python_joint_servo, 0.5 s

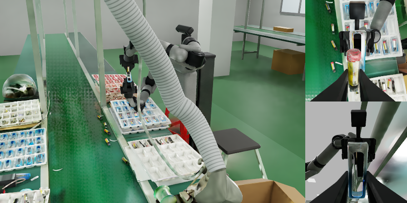R joints -11 24 -59 -98 80 -66 -70, 368 29 376, 6 37 93, 99 -17 1, 24. L joints -63 64 -33 -130 32 43 -80, 380 66 438, -8 -51 -85, -99 17 -1, 14. Camera 819 1706 864, -32 -88 -34, -94 34 0
right.servo_j([-0.198, 0.420, -1.022, -1.706, 1.402, -1.156, -1.227])
right.gripper.move(0.024)
left.servo_j([-1.105, 1.117, -0.577, -2.263, 0.556, 0.756, -1.396])
left.gripper.move(0.014)

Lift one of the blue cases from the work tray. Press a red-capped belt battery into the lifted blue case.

right.servo_j([-0.190, 0.401, -1.015, -1.698, 1.411, -1.151, -1.240])
right.gripper.move(0.000)
left.servo_j([-1.100, 1.107, -0.590, -2.269, 0.559, 0.766, -1.390])
left.gripper.move(0.000)
